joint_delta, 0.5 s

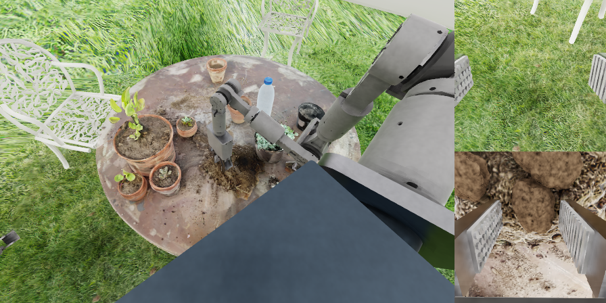R joints -79 93 90 -106 16 112 111, 416 -286 53, 0 -1 -100, -100 1 0, 44. L joints 75 104 -95 -78 10 43 -19, 602 449 41, 73 2 -68, 2 -100 -1, 81. Torso joints 154. Base. Head -36 54. Camera 47 -36 777, 46 -35 -82, -59 -81 1

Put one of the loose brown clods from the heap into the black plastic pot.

R498495491507506489508495 B500500500
